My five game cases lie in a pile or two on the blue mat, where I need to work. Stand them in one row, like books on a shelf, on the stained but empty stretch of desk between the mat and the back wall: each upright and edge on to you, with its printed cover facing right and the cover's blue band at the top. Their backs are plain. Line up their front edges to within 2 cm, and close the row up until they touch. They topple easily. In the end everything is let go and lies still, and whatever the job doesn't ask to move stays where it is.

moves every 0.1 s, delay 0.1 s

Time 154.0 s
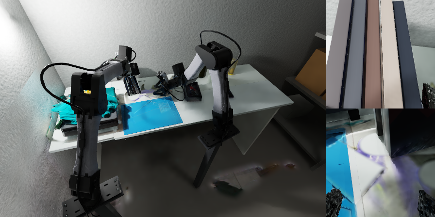C545 R483656441409541504508507599076 L446631452488563577596487526083

R495490487509531508510 L500501502498497509495
R497488494509531508506 L498501501499497508495
R500485502509529508500 L496500501499497508500
R502484512508524507500 L494500501499498507500
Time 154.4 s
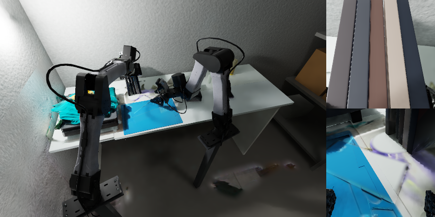C545 R481657428411539522526505596087 L449631453485563576596492526079

R503486513507522506507 L493499501499498506500
R504489511507520505507 L494499501499498506500
R504493504506517504500 L495499501499498506500
R505494503505516503500 L495499502499498505500
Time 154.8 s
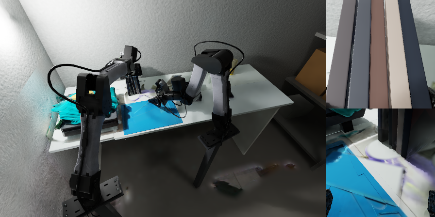C545 R480655427413535535539503592093 L449631453483563576596494527079

R505493505505516504500 L495500501499498505500
R506493505505515503500 L495500501499498505500
R506493505505515503500 L495500501499497505500
R506494506505514503500 L495499501499498505500
